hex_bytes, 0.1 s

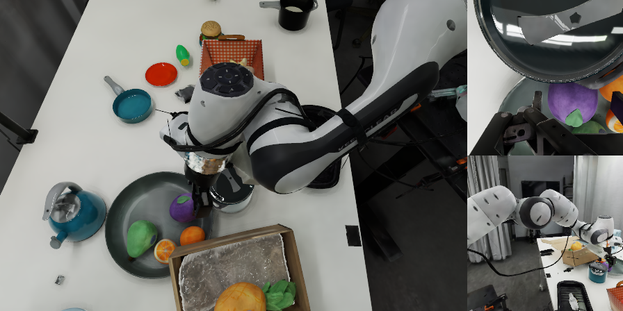R -89 604 199, -24 96 -16, 21 -11 -97, 74. Camera 677, 0 89 45, 100 0 0

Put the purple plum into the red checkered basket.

7FD80482A80080080027C
